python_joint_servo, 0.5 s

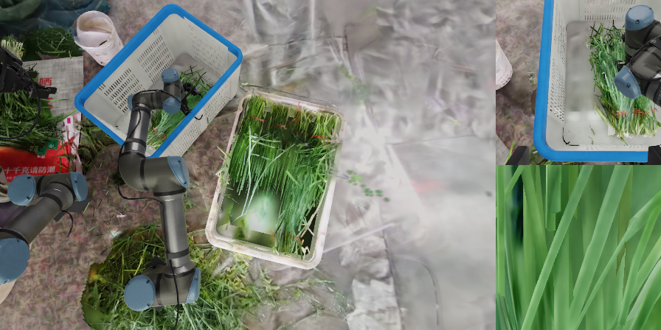R joints -46 -163 -41 -81 89 45, 672 149 52, -14 -21 -97, -1 -98 21, 70. L joints -46 -53 -109 -86 72 40, 371 356 628, 49 2 -87, 0 -100 -2, 87. Camera 398 -472 1537, 17 14 -98, 61 -79 0
right.servo_j([-0.805, -2.840, -0.714, -1.411, 1.548, 0.790])
right.gripper.move(0.070)
left.servo_j([-0.802, -0.925, -1.901, -1.499, 1.265, 0.703])
left.gripper.move(0.087)

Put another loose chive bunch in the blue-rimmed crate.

right.servo_j([-0.804, -2.840, -0.714, -1.411, 1.547, 0.789])
right.gripper.move(0.088)
